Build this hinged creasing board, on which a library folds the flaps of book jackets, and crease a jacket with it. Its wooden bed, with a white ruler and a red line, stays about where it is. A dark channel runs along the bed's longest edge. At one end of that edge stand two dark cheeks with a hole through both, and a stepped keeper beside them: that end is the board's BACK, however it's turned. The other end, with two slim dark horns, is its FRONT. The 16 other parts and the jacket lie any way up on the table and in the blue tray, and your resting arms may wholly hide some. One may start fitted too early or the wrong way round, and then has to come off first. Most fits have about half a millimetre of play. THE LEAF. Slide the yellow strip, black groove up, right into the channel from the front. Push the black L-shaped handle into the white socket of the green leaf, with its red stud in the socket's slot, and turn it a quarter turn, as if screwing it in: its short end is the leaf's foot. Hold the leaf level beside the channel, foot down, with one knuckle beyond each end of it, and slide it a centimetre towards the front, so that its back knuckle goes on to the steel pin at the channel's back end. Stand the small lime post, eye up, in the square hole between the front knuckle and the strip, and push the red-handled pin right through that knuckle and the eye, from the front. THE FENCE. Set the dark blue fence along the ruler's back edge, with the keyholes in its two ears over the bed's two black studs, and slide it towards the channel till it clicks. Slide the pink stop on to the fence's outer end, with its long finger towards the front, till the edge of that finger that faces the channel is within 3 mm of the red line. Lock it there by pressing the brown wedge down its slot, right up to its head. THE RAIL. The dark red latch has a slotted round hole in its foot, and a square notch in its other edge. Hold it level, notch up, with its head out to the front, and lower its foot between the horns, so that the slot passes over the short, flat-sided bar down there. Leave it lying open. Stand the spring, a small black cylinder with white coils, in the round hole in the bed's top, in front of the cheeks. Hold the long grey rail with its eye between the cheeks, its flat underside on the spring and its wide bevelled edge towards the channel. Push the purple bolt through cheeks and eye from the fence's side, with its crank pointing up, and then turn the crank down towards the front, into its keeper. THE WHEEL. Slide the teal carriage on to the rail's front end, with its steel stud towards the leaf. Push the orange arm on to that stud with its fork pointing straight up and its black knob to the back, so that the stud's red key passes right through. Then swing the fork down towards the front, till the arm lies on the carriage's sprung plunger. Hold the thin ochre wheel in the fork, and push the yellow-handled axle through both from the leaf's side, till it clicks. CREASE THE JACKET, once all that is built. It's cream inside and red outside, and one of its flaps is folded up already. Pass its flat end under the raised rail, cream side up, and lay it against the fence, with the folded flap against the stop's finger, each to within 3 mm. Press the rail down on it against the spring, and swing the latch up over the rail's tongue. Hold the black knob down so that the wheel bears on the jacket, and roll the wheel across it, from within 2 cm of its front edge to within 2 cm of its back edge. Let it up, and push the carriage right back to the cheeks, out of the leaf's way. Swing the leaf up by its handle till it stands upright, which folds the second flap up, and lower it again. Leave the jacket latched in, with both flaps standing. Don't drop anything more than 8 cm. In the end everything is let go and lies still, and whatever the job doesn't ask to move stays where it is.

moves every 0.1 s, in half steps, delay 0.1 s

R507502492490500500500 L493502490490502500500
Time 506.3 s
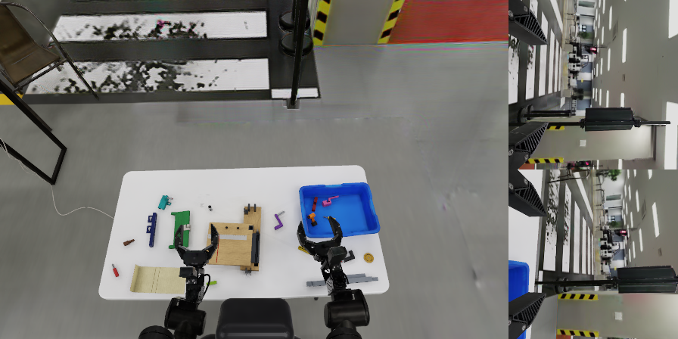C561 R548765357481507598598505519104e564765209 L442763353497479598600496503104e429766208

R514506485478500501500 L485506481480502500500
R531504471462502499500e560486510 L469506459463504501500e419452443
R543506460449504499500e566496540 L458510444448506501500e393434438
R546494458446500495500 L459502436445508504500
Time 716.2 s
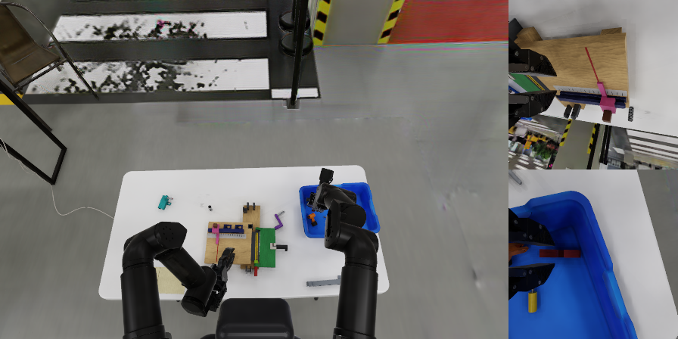C561 R562823388507596526596501472027e563702312 L470814336527556578496419559021e421708312

R497514502
R497514502
R497516502
R495510504
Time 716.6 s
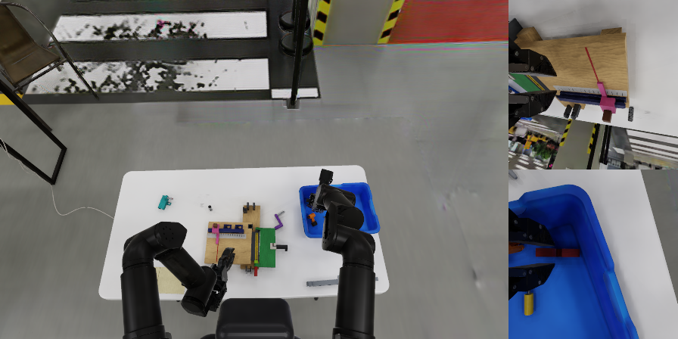C561 R563826389507596526596500472027e562706312 L470814336527556578496419559021e421708312

R496504501
R496500501
R496500501
R496500501
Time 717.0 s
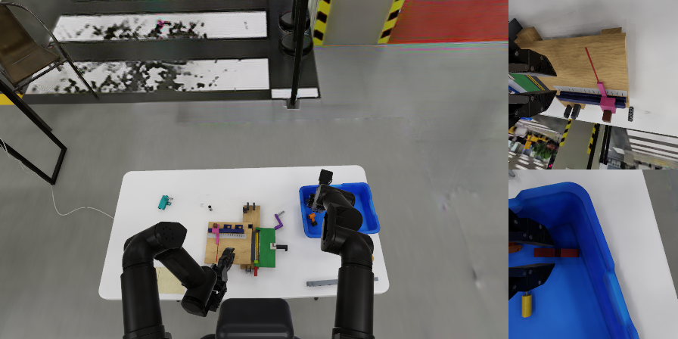C561 R563827389507596526596500472027e561708312 L470814336527556578496419559021e421708312

R494500499
R497500500
hold
hold
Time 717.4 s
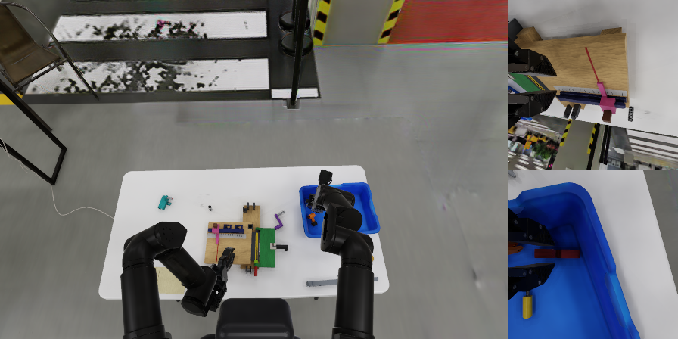C561 R562827389507596526596501472027e561708312 L470814336527556578496419559021e421708312

hold
hold
R499500498500500500473
R500500500500500500473
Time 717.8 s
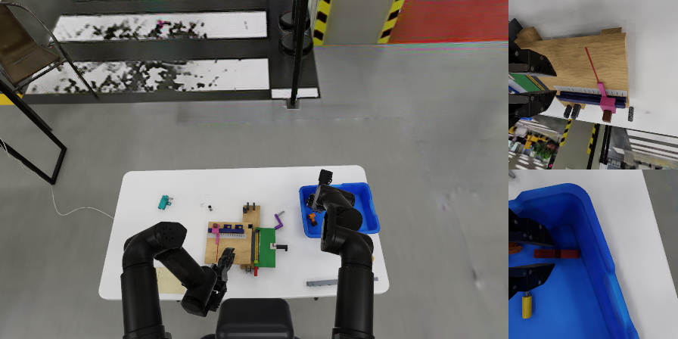C561 R562827389507596526596501472023e561708312 L470814336527556578496419559021e421708312

R500498500500500500481
R501498502500500500487
R500500500500500500487
R501500502500500500487
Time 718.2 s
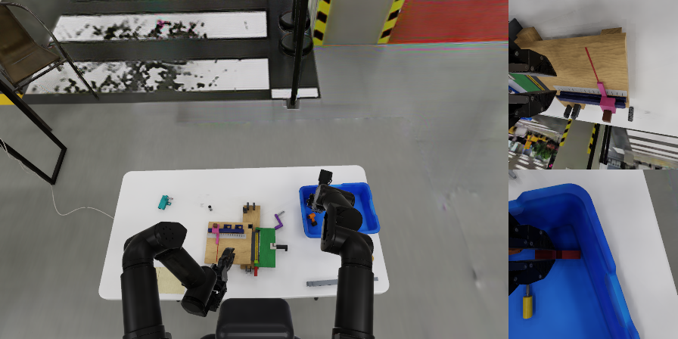C561 R562827389507596526596501472014e561708312 L470814336527556578496419559021e421708312

hold
hold
hold
hold
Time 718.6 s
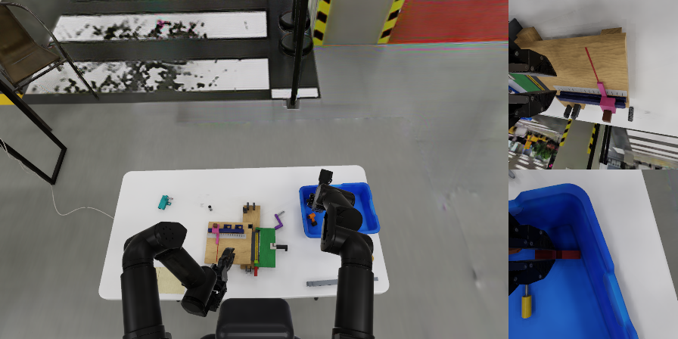C561 R562827389507596526596501472014e561708312 L470814336527556578496419559021e421708312

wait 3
R500486500 L476496508500494503500
R500474500 L454492515499490506500
R499444498499508506490 L413484531501480512500
R495422494498518511490 L383480541502472516500e441470485
R485404486495532524490 L368474545502470516500e435466481
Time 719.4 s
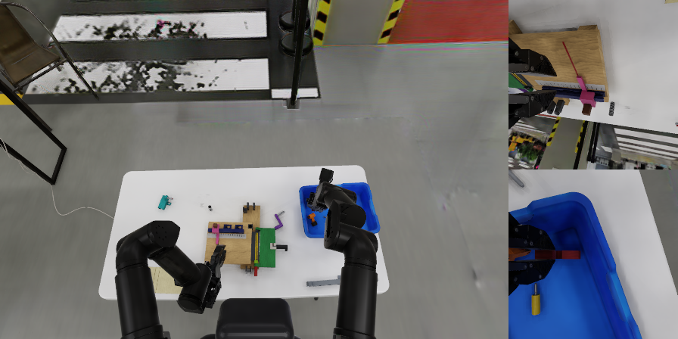C561 R561821387505597524595503468014e564701312 L457812339516557581494419559021e416704311

R474398479490544533490 L370472541501470514500
R475404474487548535490 L368466535502468516500
R472410473484548535490 L365462527502466513500
R474420472480548530490 L365458524502466513500
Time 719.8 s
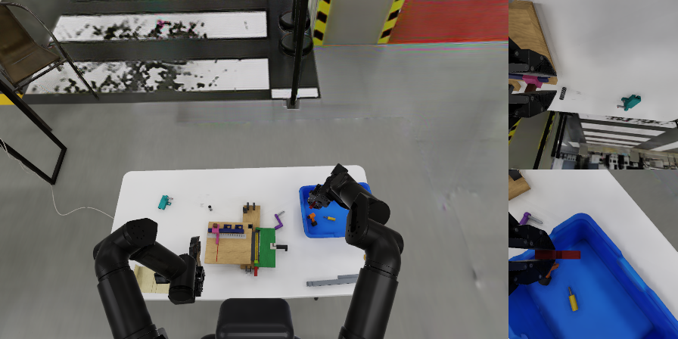C561 R556803382490598516578518440014e574687308 L431807346491557581490418556021e404697307

R473426475479548529490 L365456520502464513500
R471436472476548528490 L367452513506464511500
R474440469473548528490 L367450503504462509500
R473448471469548526490 L365448494504460509500
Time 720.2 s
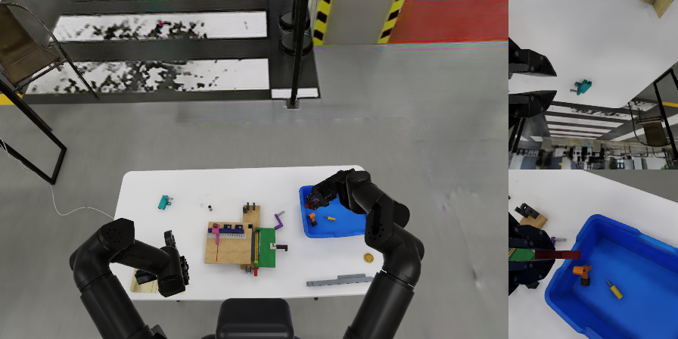C561 R550790375473596505547518414014e582681304 L403799349466554577483416552021e395690300

R474452472468546524490 L370444494506462508500
R473458471467544523490 L370444481508460507500
R473462471464544522490 L371446472509456506500
R473468471461542522490 L374446463508454504500
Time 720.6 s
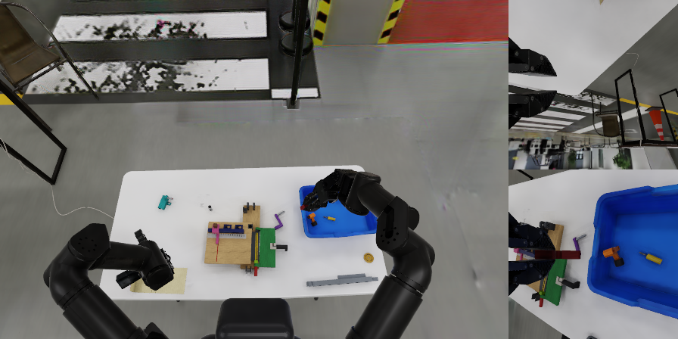C561 R544781369456590494513500401014e586679301 L377789345443550565473413542021e385684291

R474470472460540520490 L376446456508454504500
R475476471460540520490 L380446448510454503500e450490427
R475480471459540521490 L384448440511452502500e451496422
R477484470456538521490 L393454425513448498500
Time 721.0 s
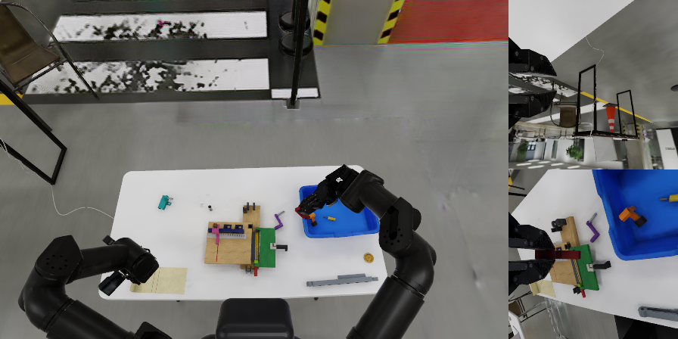C561 R538775363440578485486471405014e587679300 L352779334423545545463411527021e376681278

R475484471455538519490 L399456416515446496500
R475488471455536519490 L406464406515444496500
R475488471453534521490 L412470401516444495500
R477492473453534521490 L426480393517442492500
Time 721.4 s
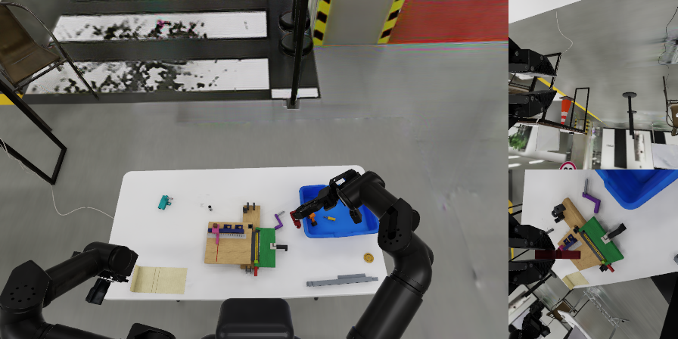C561 R532771357424562480470439427014e588683301 L332771316412544517455411502021e368681262

R477494473453534521490 L434484387518440491500e497468452
R477494473451534522490 L450494387520440493500e506454468
R479496473451534522490 L461500382517440492500
R478496471450532520490 L482518383517440490500
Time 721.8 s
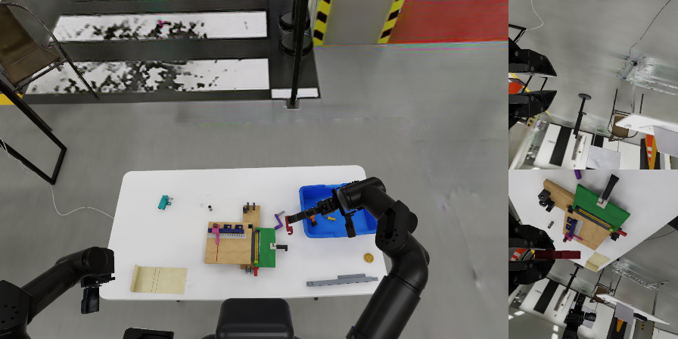C561 R526769351411542482468414461014e588688302 L321770293415551485455416471021e366677252

R478498471450532520490 L492522390517440490500
R478498474453532521490e526540485 L510534394516442488500
R480500470451532522490e533540480 L519538400516442488500
R478494471450532523490 L536548405516442485500
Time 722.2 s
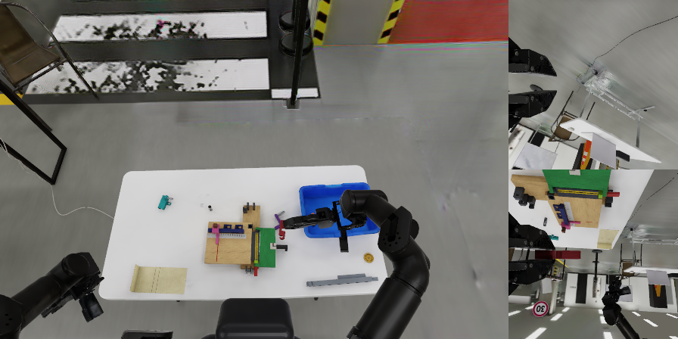C561 R521768346403523493477403500014e592694300 L322777270433562458465425444021e367673247

R477498470450530520490 L545550413515442486500
R479502469450532520490 L559556425514442485500
R482504466449532521490 L569562432512442483500
R482504466447532520490 L583566444511442482500
